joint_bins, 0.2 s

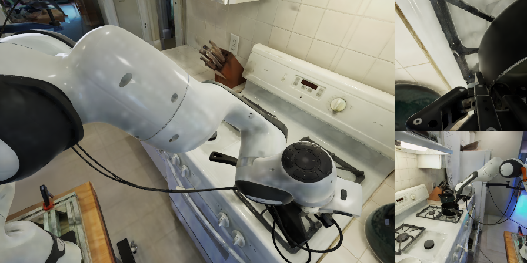R joints -13 29 -10 -107 34 163 -38, 687 -302 87, 48 -11 -87, 21 98 0, 6. Camera 277 -335 634, 39 60 -70, 84 -54 0

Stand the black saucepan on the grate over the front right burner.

127 129 129 129 129 129 127 12
